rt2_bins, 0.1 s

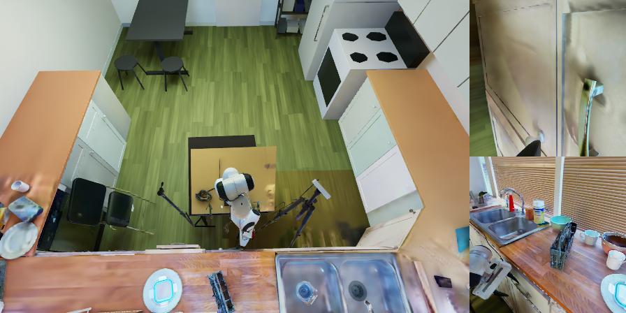R 348 13 -100, 48 -43 -77, 83 -8 56, 79. Camera 576 -22 1701, -48 3 -88, 7 100 0

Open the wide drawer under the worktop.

0 128 126 126 127 128 128 2
